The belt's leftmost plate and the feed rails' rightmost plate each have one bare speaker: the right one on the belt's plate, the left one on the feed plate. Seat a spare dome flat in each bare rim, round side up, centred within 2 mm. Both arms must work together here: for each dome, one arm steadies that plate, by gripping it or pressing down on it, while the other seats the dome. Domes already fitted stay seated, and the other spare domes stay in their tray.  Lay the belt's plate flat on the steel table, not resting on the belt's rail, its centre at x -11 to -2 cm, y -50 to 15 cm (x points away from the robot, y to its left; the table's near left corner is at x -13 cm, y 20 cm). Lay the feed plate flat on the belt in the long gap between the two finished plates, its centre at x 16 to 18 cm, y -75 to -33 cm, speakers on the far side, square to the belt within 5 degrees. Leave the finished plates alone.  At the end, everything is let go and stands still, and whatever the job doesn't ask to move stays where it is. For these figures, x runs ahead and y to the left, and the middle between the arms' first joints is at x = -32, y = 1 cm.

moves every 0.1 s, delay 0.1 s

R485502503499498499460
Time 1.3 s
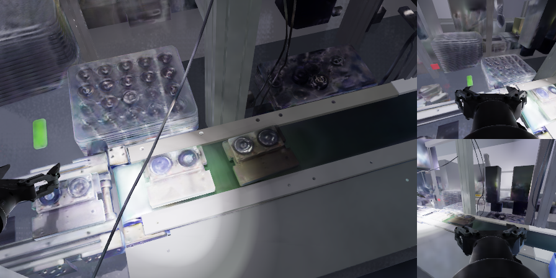C558 R613657333441524577579500561102e630655192 L414660336499558581600499502101e395611186

R471504507497495497460
R474502506498495498462
R474501506499496498481
R470504507498496497493
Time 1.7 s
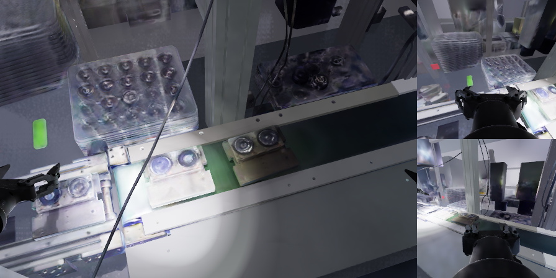C558 R605658335438528573576500565060e633655194 L414660336499558581600499502101e395611186

R461502508497493497500
R462503508497493497500
R462503508497494496500e521488515
R462503508497494497500e523486517
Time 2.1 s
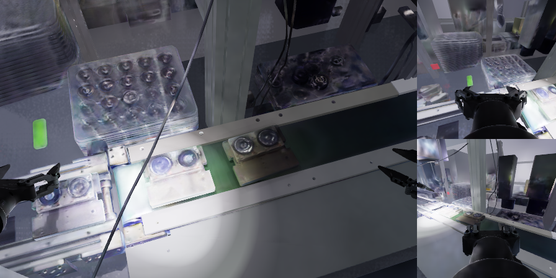C558 R591660338434534567571499570057e638654199 L414660336499558581600499502101e395611186

R461505506497493497500
R463505507497494497500
R463503507497494497500
R462503507498494497500e526480531
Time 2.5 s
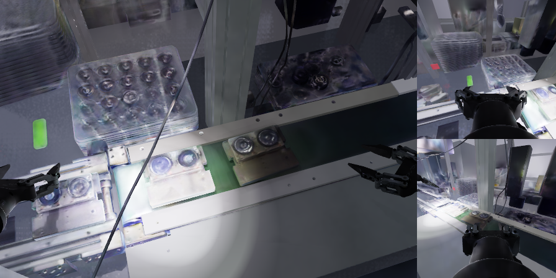C558 R577662340431540560565499576057e646649209 L414660336499558581600499502101e395611186

R462503508498493497500e529474534
R462507505496493496500
R464505507496494496500
R462503507497494497500e521473546
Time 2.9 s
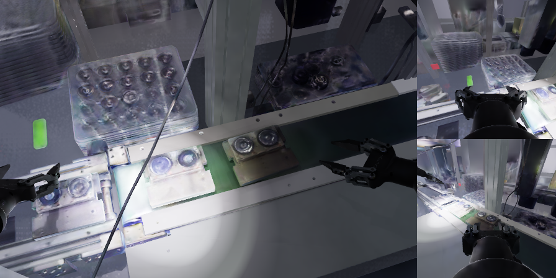C558 R562663343428546553559499581057e655642223 L414660336499558581600499502101e395611186

R463503507498494497500e522464549
R464507506497496496500
R465506507497500497500
R464504507498501497500
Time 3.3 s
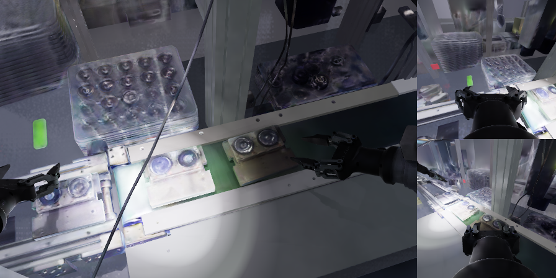C558 R547665346428550547555500583057e661629243 L414660336499558581600499502101e395611186

R463504506498501497500e505438560
R464505506499501497500e495407571
R466508505498501496500
R467510504497501496500
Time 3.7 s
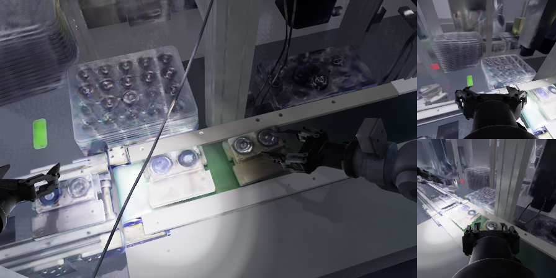C558 R532665350430553549558501582057e659604268 L414660336499558581600499502101e395611186

R466510505498501496500
R466508507498502496500
R465507508498502497500 L507502498500503500460
R464505509498502497500 L514505497499507500460
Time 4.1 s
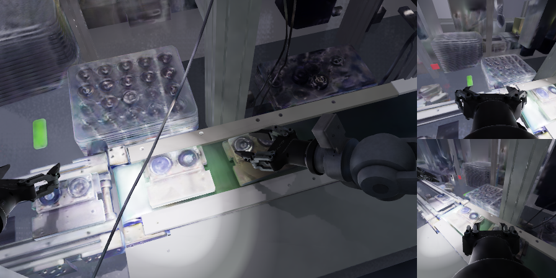C558 R518668352435558549560501580057e643580292 L415660336500558581600499501097e395611186

R465506509498502497500 L518507496499508500460
R464504511499502498500e461495534 L519508495499508501460
R466505513498503498500e462499531 L523510493499510500460
R466505514498503498500 L524510493499511500472
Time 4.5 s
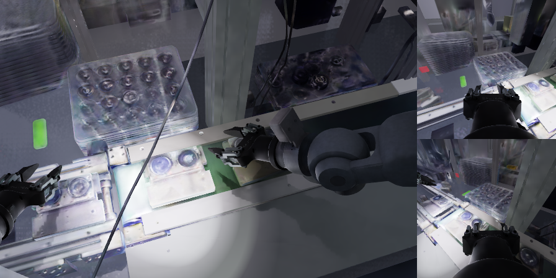C558 R504670355439562550563501577057e625574306 L422662334509559581599500489041e395611186

R466505517499503497500 L522510493499510500487e499493502
R467506519499503498500 L523510494499510501500
R468505519499503498500 L523506495499511501500
R471506521499504498500 L524507494499511501500
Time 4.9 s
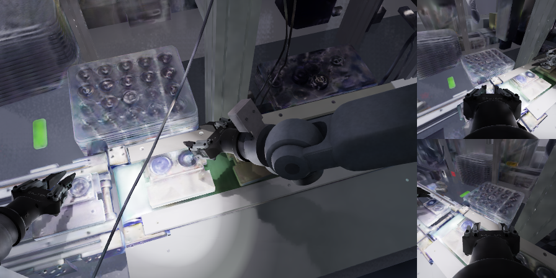C558 R491673361443565551567500575057e609574315 L432666332521560577597500474021e395609187

R470506523499504499500 L522509494499510501500
R471507524499504499500 L522510493498510500500
R473507526499504499500 L523510494498511500500
R474507528499504499500 L522510494499511501500
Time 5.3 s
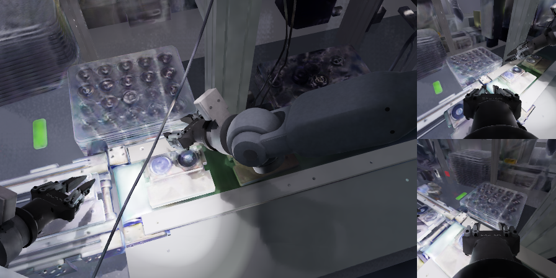C558 R479676368447567552570500571057e595576321 L442669330532561573592500460021e394605190

R476507529499504500500 L521510493499510501500
R476507529500504500500e473517510 L522510493499510500500
R477508530499505499500 L522510494498510501500e499478520
R478509530499505499500 L521511494498510501500e499477522
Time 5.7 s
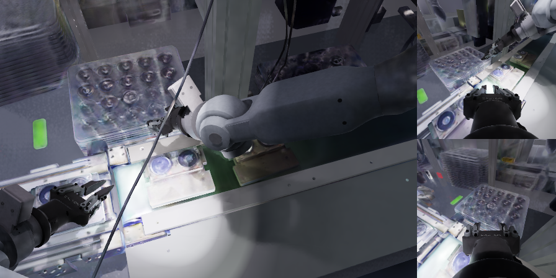C558 R469679378451568554574500567057e583581324 L451672328542562566584500446021e393600195

R478507532500505500500 L521509494499511501500
R480508530499504500500e477523506 L520510493499510501500
R481506525499503500500e480524505 L518509494499509501500
R487504520500503500500 L513506496499506500500
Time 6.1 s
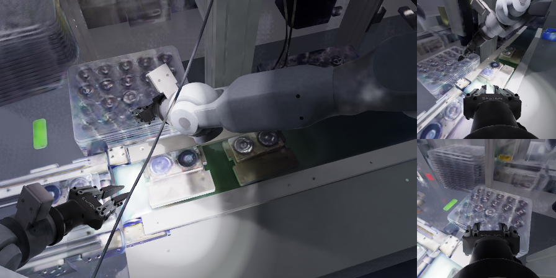C558 R460682389454570555577500563057e572588326 L460676326551563559576500435021e393592204

R489504516500503500500 L510504498499505500500
R491504514 L510504498499505500500
R492503512499502500500e492516502 L508503498500504501500
R493502510e495517502 L506503498500503500500
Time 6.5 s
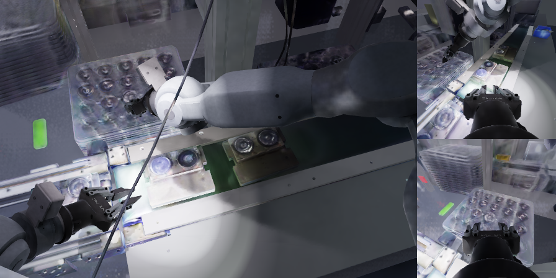C558 R455684395456570557579500561057e566593327 L464677325555564554571500429021e393589209

R494502508 L506502498500503500500
R495502506500501500500 L505502499
R495502505 L504501500500502500500
R496502504500501499500e497513501 L504502499
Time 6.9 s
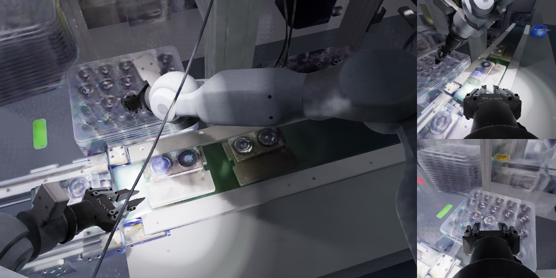C558 R453684398457570557580500560057e565597327 L467678324556564552568500427021e393588211

R497502505e499514501 L504501499500502500500
R496502504 L504501499
R498501504 L502501500
R498500500
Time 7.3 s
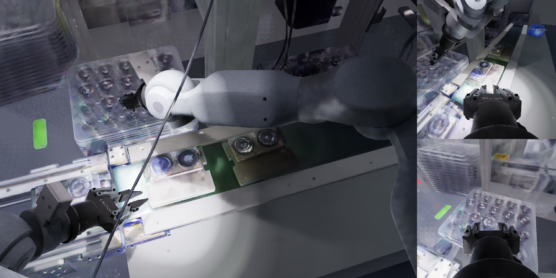C558 R452685400458570557581499559057e563601327 L468679324557564551567500425021e393588212

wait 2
R499501501
R498503502
R498505503
R498506502
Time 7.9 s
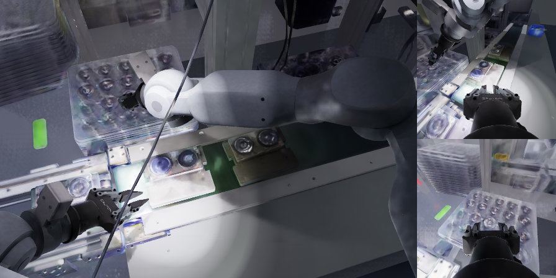C558 R451685400458570557581500559057e563602327 L468679324558564551567500425021e393588213

R499506503e501514501
R499504502e502514501
R500505503
R501504505
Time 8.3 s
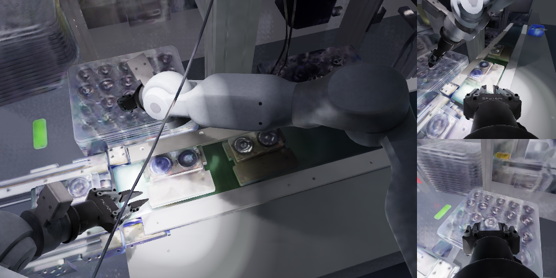C558 R450687401458570557580499560057e562605327 L468679324557564551567500425021e393588213

R499505504
R498504502
R499505502e499510500
R500506503e500511500
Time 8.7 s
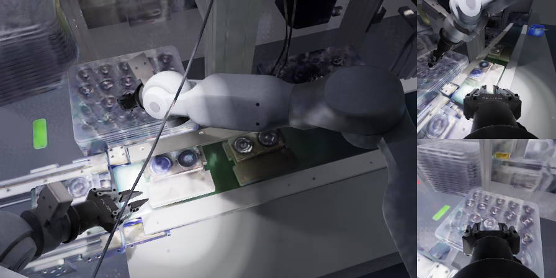C558 R449688402458570557580499560057e561607327 L468679324557564551567500425021e393588213

R500507503
R500504504
R498503502
R498504502
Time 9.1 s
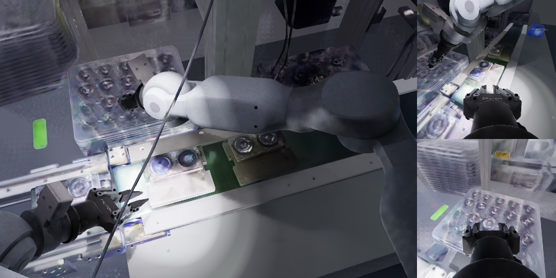C558 R449690403458570557581500559057e561609327 L468679324557564551567500425021e393588213

R499506503
R499505503
R499505503
R499505503
